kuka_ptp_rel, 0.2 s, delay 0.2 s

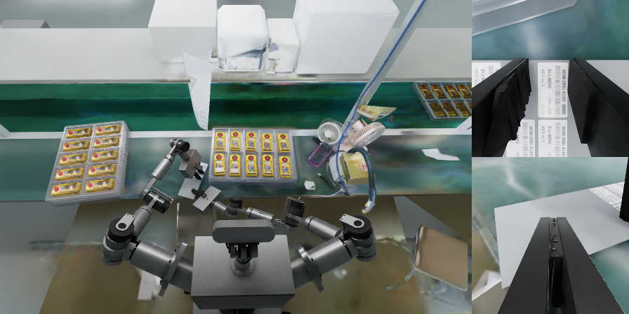R joints 158 -115 -135 -34 -9 21 49, 405 235 20, 58 71 -40, 77 -64 -1, 0. L joints 23 88 -79 -44 -44 93 76, 511 210 18, -11 -33 -94, -95 30 0, 30. Camera -180 31 1315, 53 -2 -85, -2 -100 1

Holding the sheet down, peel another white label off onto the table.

L: PTP_REL {A1 0.13, A2 -0.16, A3 0.11, A4 -0.12, A5 -0.27, A6 0.04, A7 0.04}
L: GRIP(16.9)
